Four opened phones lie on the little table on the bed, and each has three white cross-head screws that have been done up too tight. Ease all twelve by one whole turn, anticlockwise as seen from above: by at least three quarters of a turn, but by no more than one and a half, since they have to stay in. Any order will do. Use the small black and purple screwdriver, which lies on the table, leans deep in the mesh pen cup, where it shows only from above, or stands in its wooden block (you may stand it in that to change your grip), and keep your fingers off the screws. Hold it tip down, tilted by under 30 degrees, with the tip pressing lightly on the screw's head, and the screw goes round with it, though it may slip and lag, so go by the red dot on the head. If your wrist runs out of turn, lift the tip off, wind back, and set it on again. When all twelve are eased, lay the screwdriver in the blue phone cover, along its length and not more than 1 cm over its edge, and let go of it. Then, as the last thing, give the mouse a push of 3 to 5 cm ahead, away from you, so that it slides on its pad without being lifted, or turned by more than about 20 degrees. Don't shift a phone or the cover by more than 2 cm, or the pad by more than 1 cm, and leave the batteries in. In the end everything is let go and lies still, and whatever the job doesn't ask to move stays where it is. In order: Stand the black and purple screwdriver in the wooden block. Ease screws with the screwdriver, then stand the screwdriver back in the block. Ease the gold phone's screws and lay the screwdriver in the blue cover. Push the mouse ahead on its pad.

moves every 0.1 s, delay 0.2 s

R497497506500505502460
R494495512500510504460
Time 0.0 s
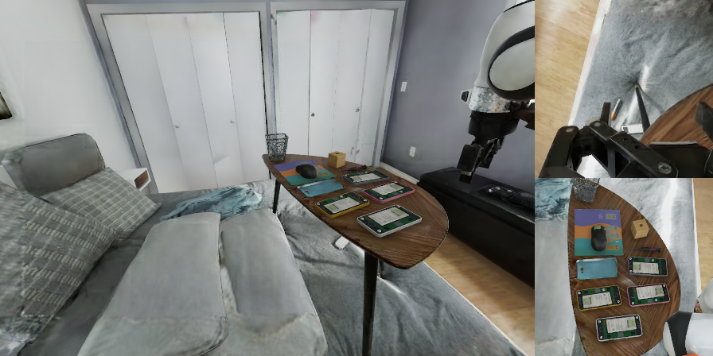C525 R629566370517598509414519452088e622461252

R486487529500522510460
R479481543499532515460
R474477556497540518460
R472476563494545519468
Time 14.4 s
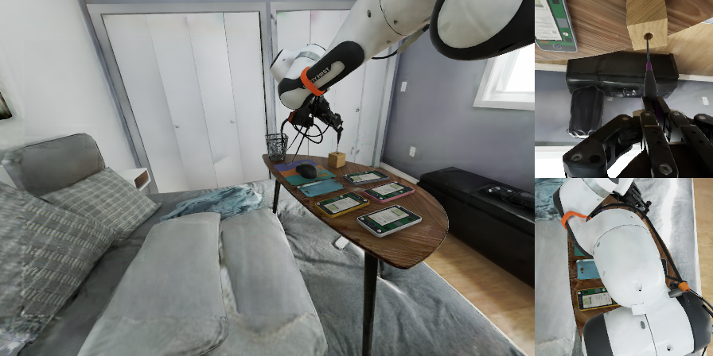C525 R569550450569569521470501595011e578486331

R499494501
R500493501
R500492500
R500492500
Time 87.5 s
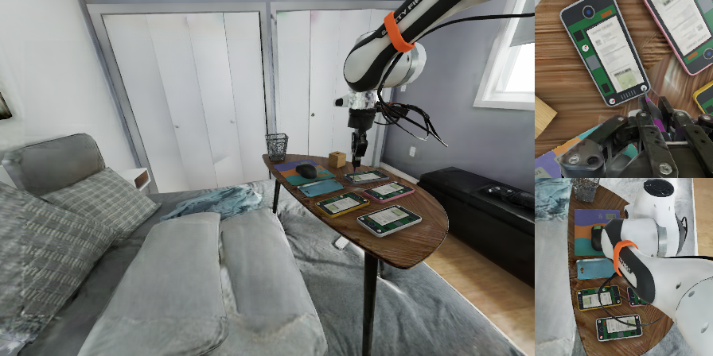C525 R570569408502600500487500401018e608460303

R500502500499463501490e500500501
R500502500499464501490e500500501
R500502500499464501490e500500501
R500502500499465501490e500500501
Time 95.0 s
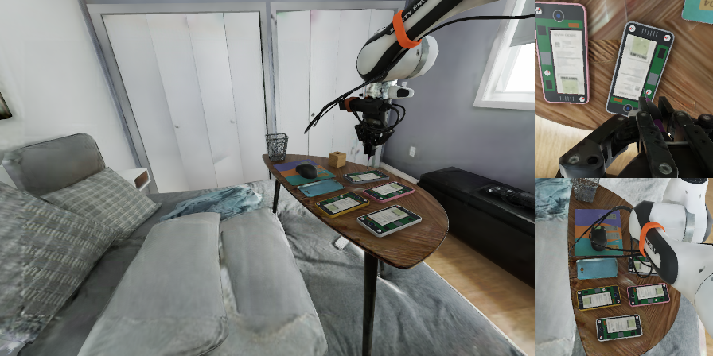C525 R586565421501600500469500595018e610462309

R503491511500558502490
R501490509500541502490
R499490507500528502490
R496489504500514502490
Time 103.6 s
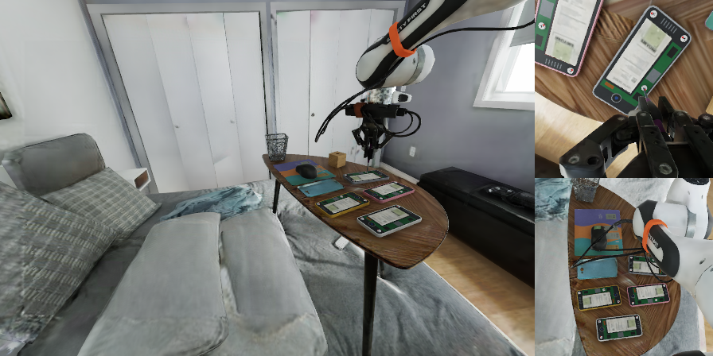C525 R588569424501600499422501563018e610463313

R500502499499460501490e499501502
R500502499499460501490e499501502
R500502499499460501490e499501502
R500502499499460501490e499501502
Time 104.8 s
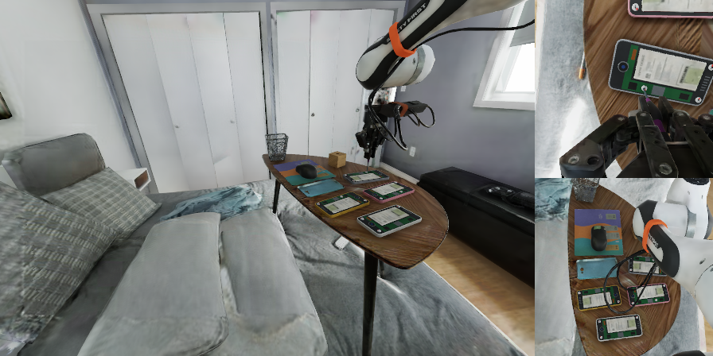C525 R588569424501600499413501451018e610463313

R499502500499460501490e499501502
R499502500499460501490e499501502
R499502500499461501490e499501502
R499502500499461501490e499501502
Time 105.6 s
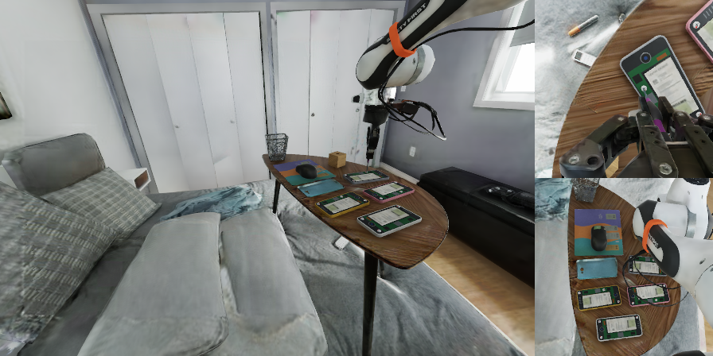C525 R589569424501600500472500404018e610463313

R499502500499463501490e499501502
R499502500499464501490e499501502
R499502500499465501490e499501502
R499502500499465501490e499501502
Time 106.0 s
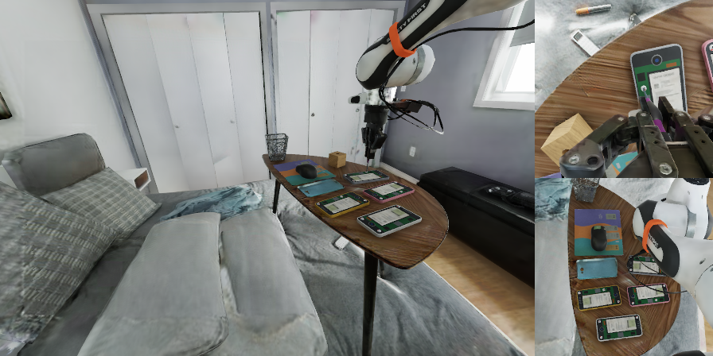C525 R589569424501600500508500400018e610463313

R499502500499466501490e499501502
R499502500499467501490e499501502
R499502500499468501490e499501502
R499502500499469501490e499501502
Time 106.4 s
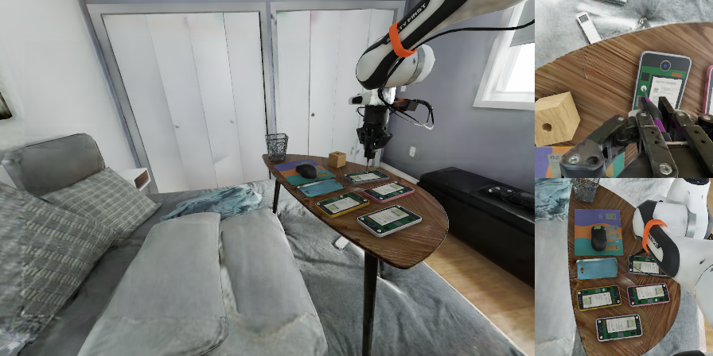C525 R589569425501600500540500408018e610463313

R499502500499469501490e499501502
R499502500499470501490e499501502
R499502500499471501490e499501502
R499502500499473501490e499501502
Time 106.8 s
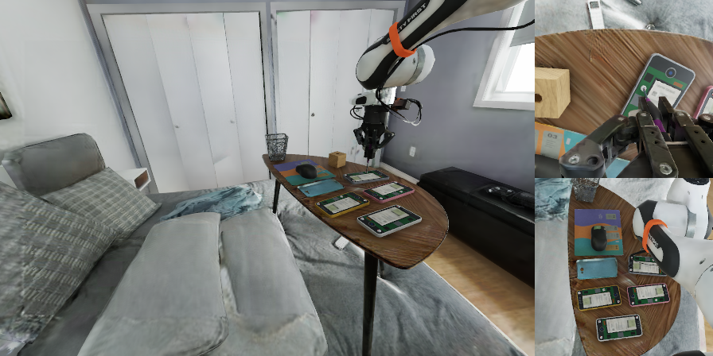C525 R588569425501600500565500424018e610463313

R498502500499474501490e499501502
R498502500499475501490e499501502
R498502500499476501490e499501502
R499502500499477501490e499501502
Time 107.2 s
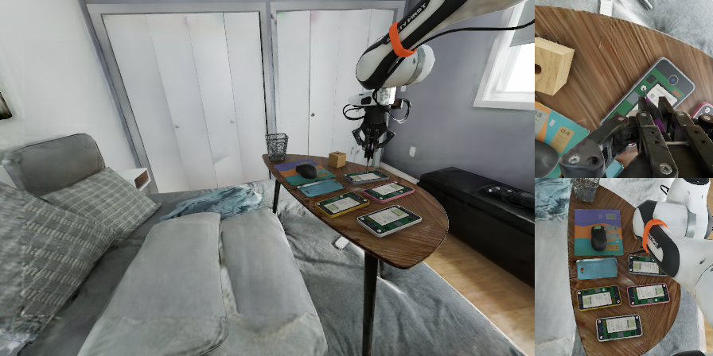C525 R588569425501600500582500443018e610463313

R498502500499478501490e499501502
R498502500499479501490e499501502
R498502500499481501490e499501502
R499502500499482501490e499501502
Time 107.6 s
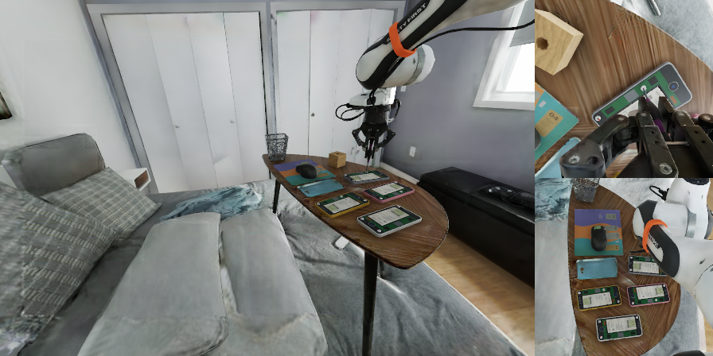C525 R588569425501600500592500462018e610463313

R499502500499484501490e499501502
R498502500499485501490e499501502
R498502500499487501490e499501502
R499502500499488501490e499501502
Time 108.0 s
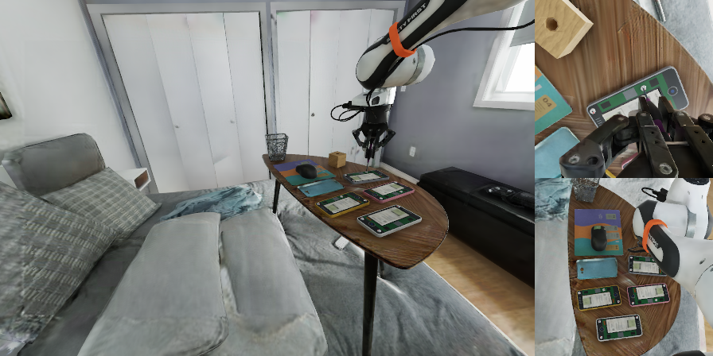C525 R588569425501600500597500477018e610463313

R499502500499489501490e499501502
R499502500499491501490e499501502
R499502500499493501490e499501502
R499502500499495501490e499501502
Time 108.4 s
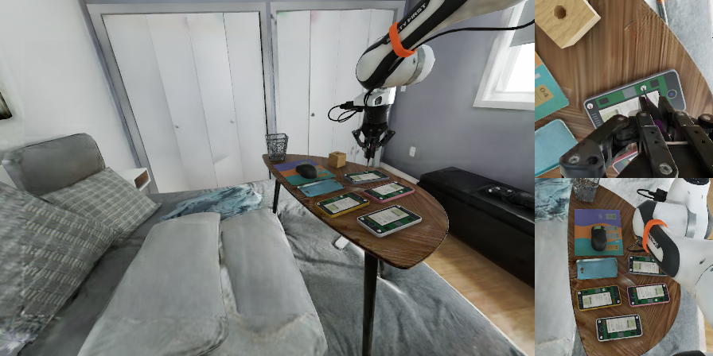C525 R588569425500600500599500486018e610463313

R499502500499496501490e499501502
R499502500499497501490
R499502500
R499502500
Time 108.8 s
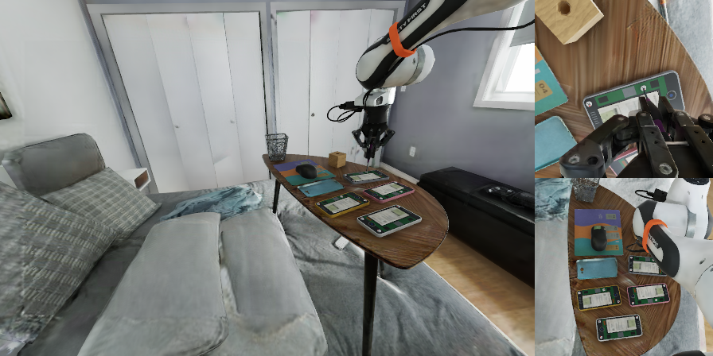C525 R588569425500600500599500489018e610463313

R499502500
R499502500
R499502500
R499502500
R499502500
R499490500
R499478500
R499473500
R499468500
R501472496500522501490
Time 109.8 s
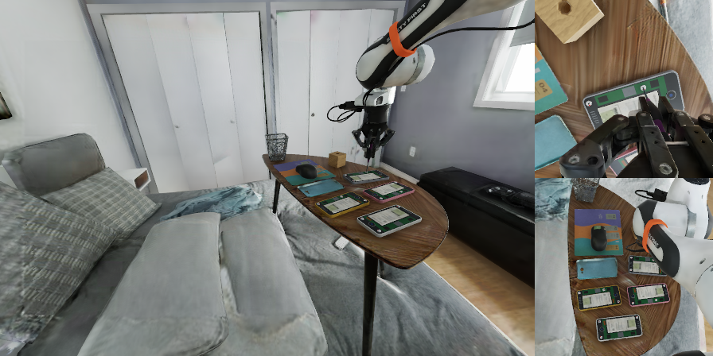C525 R588568425501600500599499489018e610463313

R504477491500547501490
R505482486500564501490
R504484486500552501490
R503486483500557501490
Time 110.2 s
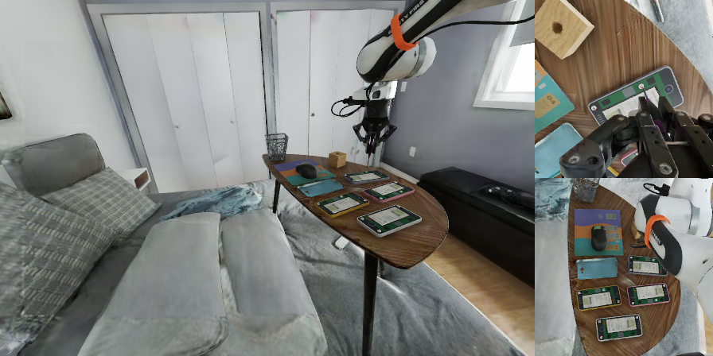C525 R589565425501600500591499458018e610463312

R504486482500562501490
R503486484500551502490
R503486483501556502490
R504486483501561502490
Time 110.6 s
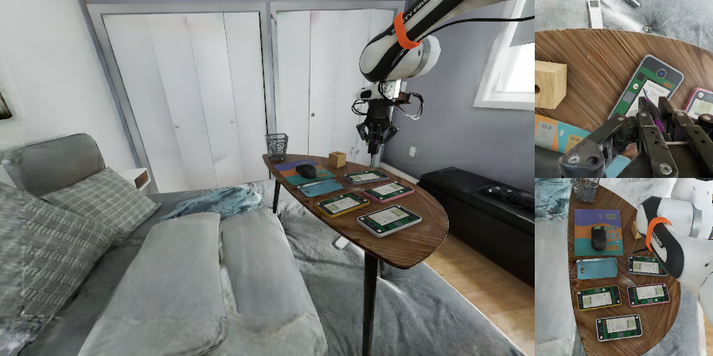C525 R591565423502600499553499415018e610462310

R502487485501550502490
R502487485502556502490
R502487485502561502490
R501488487502551502490
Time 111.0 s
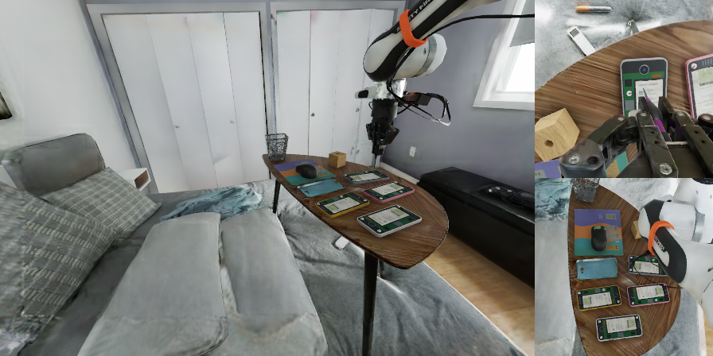C525 R593565420502600498502498400018e611461308

R501488487503556502490
R502488487503561502490
R501488489503550502490
R503488488504556502490
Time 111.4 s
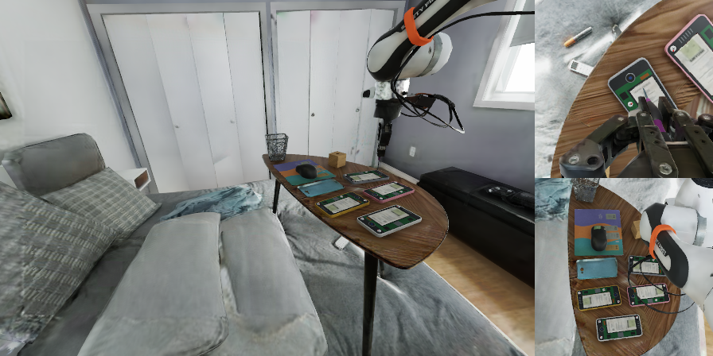C525 R594565417502600498447499415018e611460306

R503489488504561502490
R503489490504550502490
R504489488503556501490
R506489488503561501490
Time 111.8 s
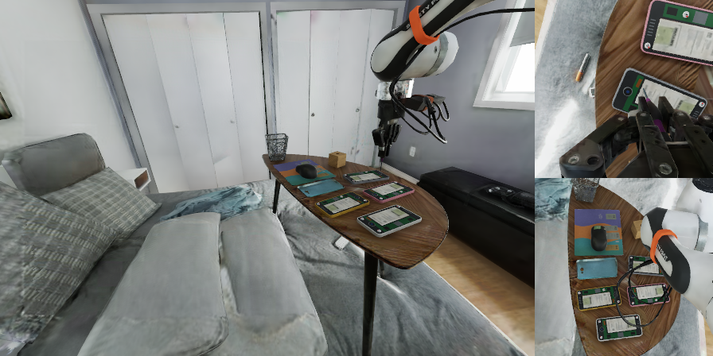C525 R595565414502600498410501457018e612460303

R505489490503551501490
R506490489503556501490
R506490488504561501490
R504490490503550501490
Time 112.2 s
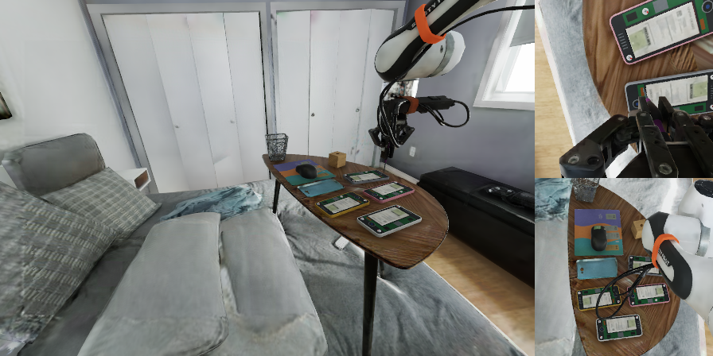C525 R597565411502600498400502510018e613459301

R504490488503555501490
R505490487503561501490
R504490489503550501490
R504491488503555501490
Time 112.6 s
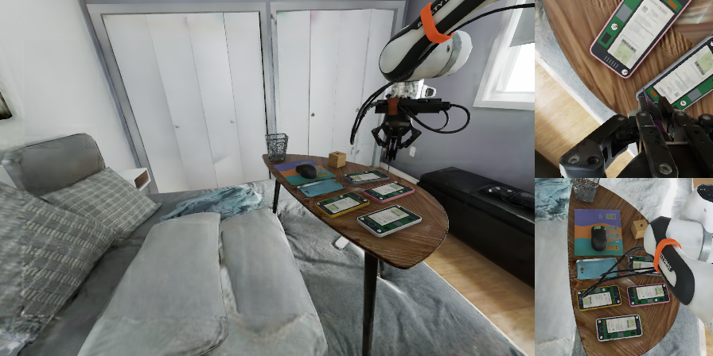C525 R599566409501600498422502563018e613458299

R504491488503561501490
R503491489503550501490
R504491488503555501490
R505492487503563501490
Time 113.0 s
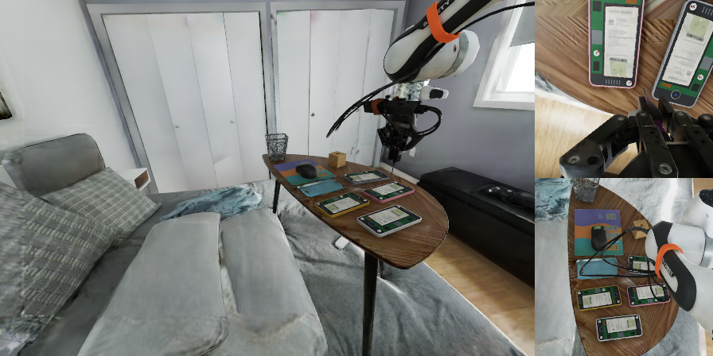C525 R600566406501600498468502595018e613458296

R505492486503571501490
R503491488503555501490
R500490492503534501490
R499490495503517502490
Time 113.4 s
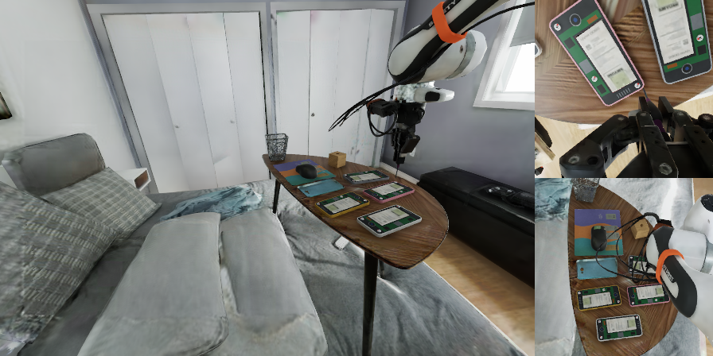C525 R602567404502600498529502596018e613457294

R498490497503508502490
R498490497503504502490
R497490498502502502490
R497489498502502502490
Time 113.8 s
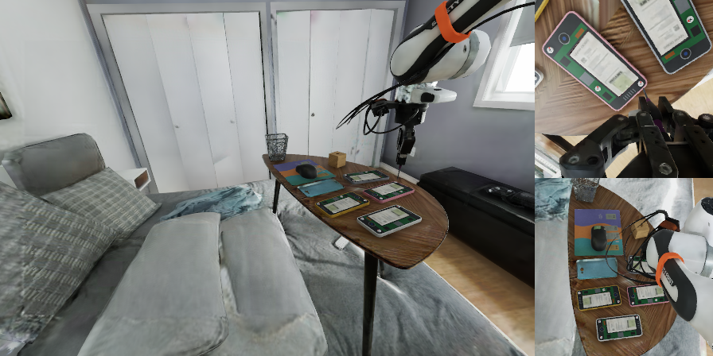C525 R603567403502600498541501591018e613457292

R497490498502501502490
R498493497
R499497497
hold
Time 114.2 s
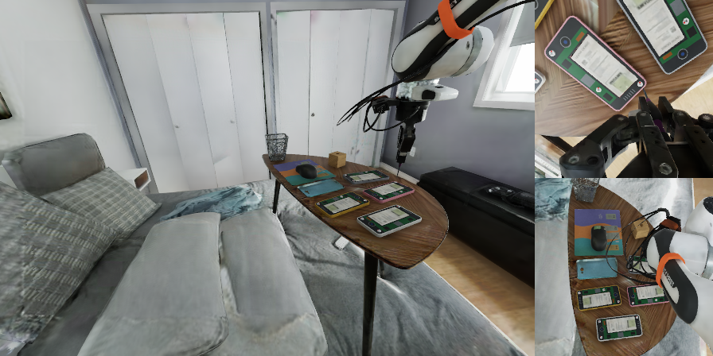C525 R602564403500600500542500591018e613457291

hold
R500502502
R500501502
R500501503
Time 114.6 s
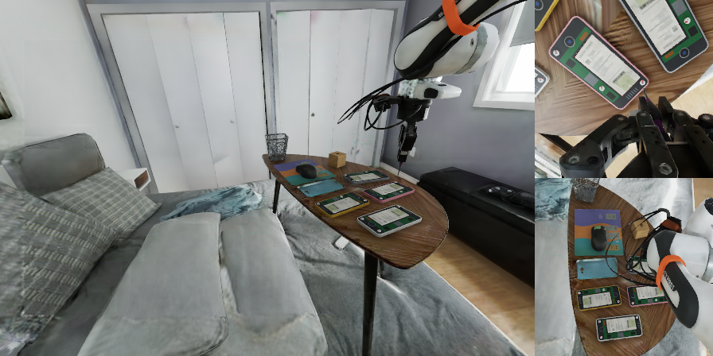C525 R602564402500600500543500590018e613457289

R500501503
R500501503
R500501502
R500501502
R500501502
R500501502
R500501502
R500500502
R500499502
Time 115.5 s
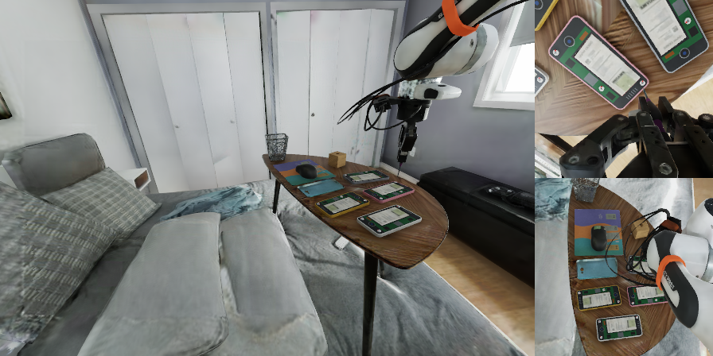C525 R602565402500600500542500591018e613457289

hold
hold
hold
hold
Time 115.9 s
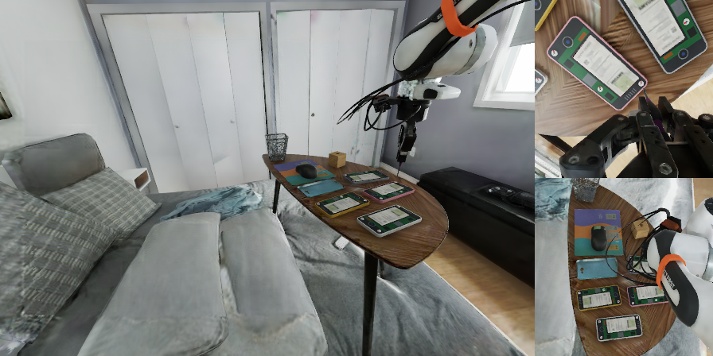C525 R602564403500600501542499591018e613457290

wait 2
R500500499500502500490e500500500
R500501499500506500490e500500500
R500503499500512500490e501500501
R500504499500520500490e501500502
R500506499500526500490e501500502
R499507499500531500490e502500503
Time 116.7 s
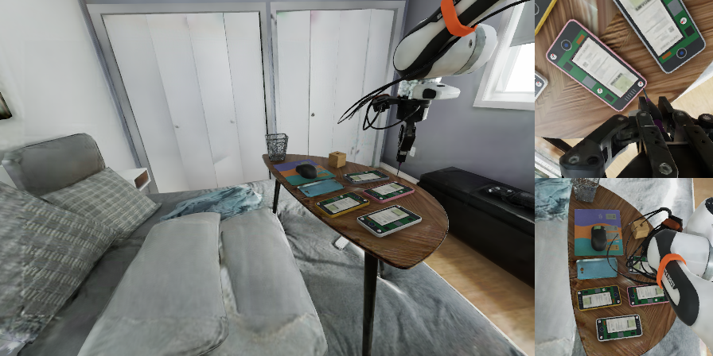C525 R602565403500600501549500587018e613457290

R499508499500533500490e502500503
R498508500500534500490e502500503
R498508500501533500490e502500502
R498507500501530500490e502500502
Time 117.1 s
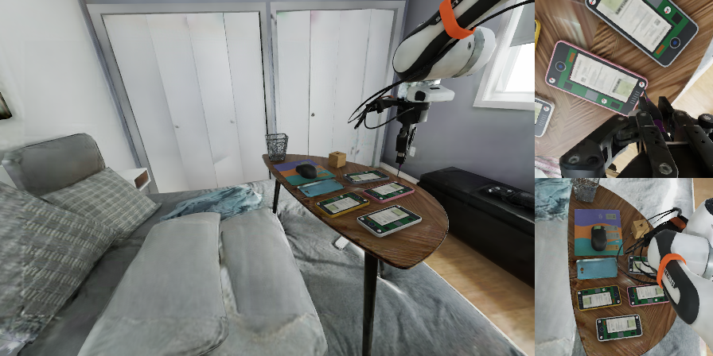C525 R602566402499600499573501568018e614457291

R498506500501525500490e502500501
R499505500501518499490e502500500
R499504500501511499490e501500499
R499503500502507499490
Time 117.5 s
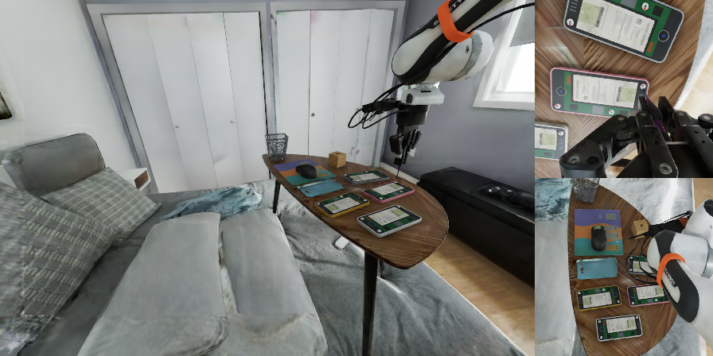C525 R602568403499600499588501548018e614457292

R499502500502504499490
R499502500502503499490
R499502499
R499502499
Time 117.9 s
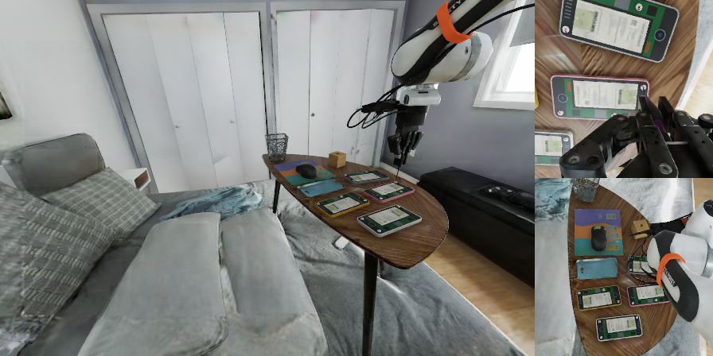C525 R602568403499600499590501544018e614457293

R501501498
R502500498
R503499498
R502498499
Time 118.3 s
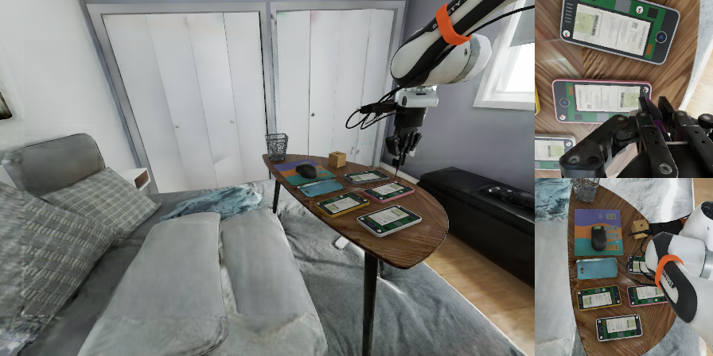C525 R601569403499600500591501542018e614457293

R501497499
R500497499
R500498498
R500499498
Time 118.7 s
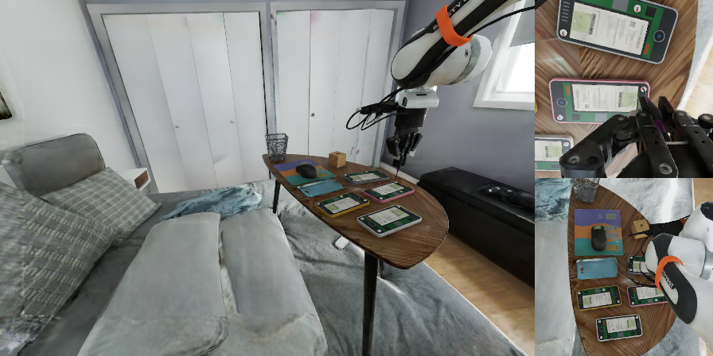C525 R602569403500600501591500543018e614457292

hold
hold
hold
hold
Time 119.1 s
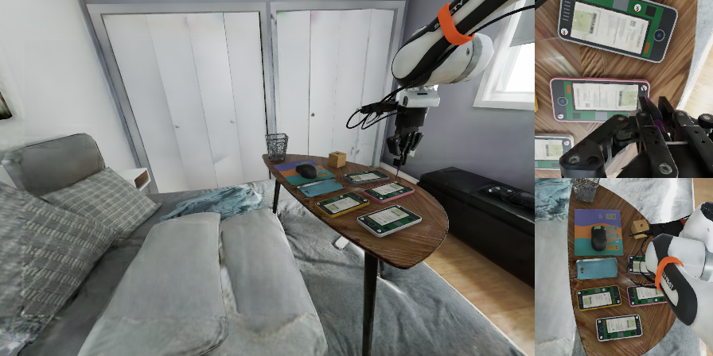C525 R602568402500600501590500543018e614457292

R500501500e500500502
R500504499499500500490e500501504
R500505499e500501505
R500505500e500501505
R500504501
R500503502
R500503502
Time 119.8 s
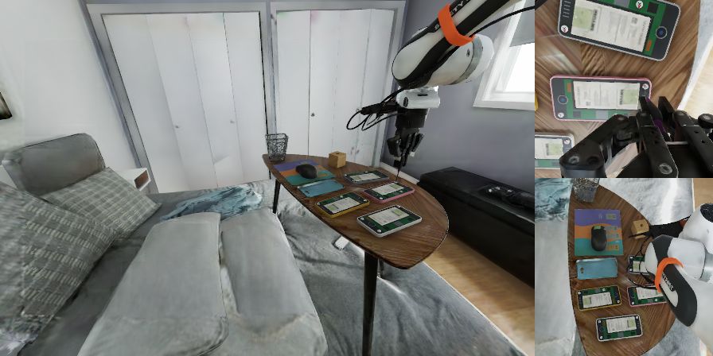C525 R602569402500600500590500543018e614457292

R500503502
R500503502
R500503502
R500503502
R500502502
R500502502
R500502502
R500502502
R500502502e500501505
R500502502499499500490e500501505
R500502502499498500490e499501505
R500502502499496500490e499501505
R500502502499494500490e499501505
R500502502499491500490e499501505
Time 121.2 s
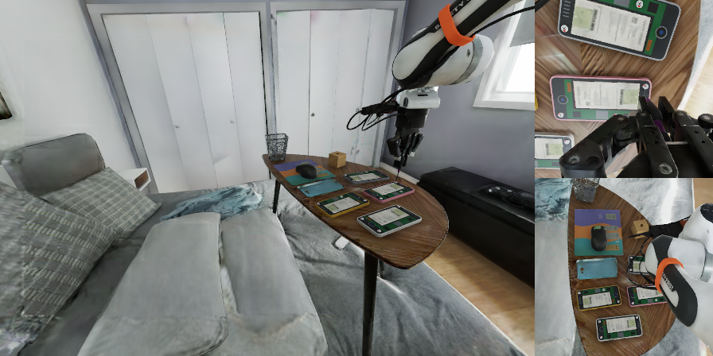C525 R602569402500600500590500543018e614457292

R500502502499489500490e499501505
R500502502499487500490e499501505
R500502502499485500490e499501505
R500502502499484500490e499501505
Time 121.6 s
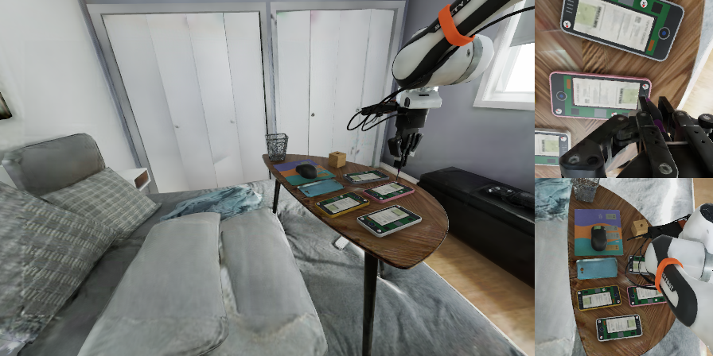C525 R602569402500600500587500549018e614457292

R500502502499483500490e499501505
R500502502499481500490e499501505
R500502502499480501490e499501505
R500502502499478501490e499501505
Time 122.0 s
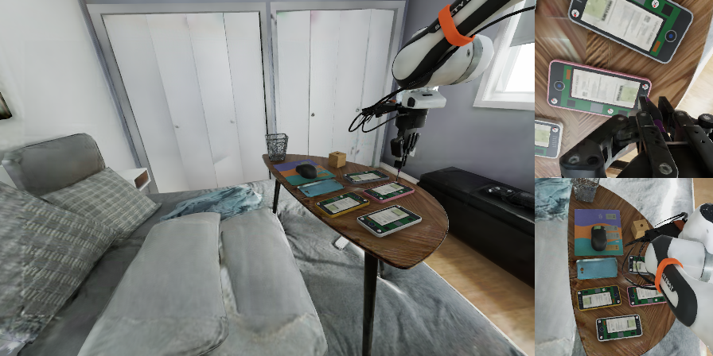C525 R602569402500600500579500561018e614457292

R499502502499477501490e499501504
R499502502499476501490e499501504
R499502501499475501490e499501504
R499502501499474501490e499501504
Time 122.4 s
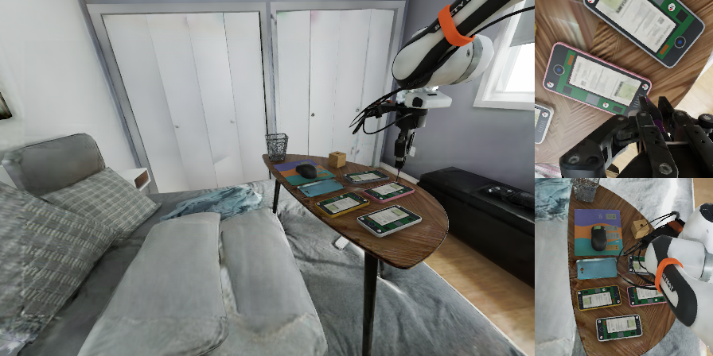C525 R602569402500600500564500576018e614457292

R499502501499473501490e499501504
R499502501499472501490e499501504
R499502501499471501490e499501504
R499502501499470501490e499501504
